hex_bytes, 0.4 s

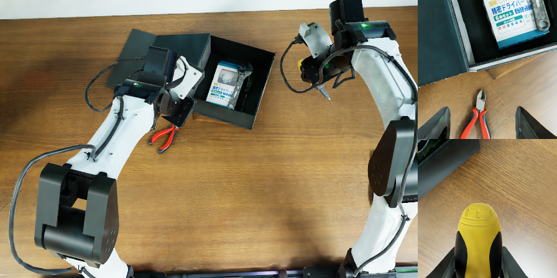R 240 795 474, -18 95 27, 86 2 51, 30. L -70 807 397, 24 90 37, 83 1 -56, 50. Camera 924, 0 93 36, 100 0 0

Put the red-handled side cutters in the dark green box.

800800800800800800FFF63F7AA8A07B580387280F
